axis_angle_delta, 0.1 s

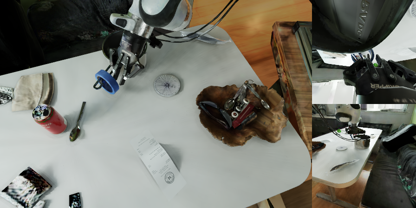R 807 142 98, 36 57 -74, -84 54 0, 29. Camera 640 525 680, 4 -46 -89, -100 -8 -1

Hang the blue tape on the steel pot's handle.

position: -1.6 -2.3 3.1; rotation: -0.73 0.68 -0.05 0.7; gripper: 3.0
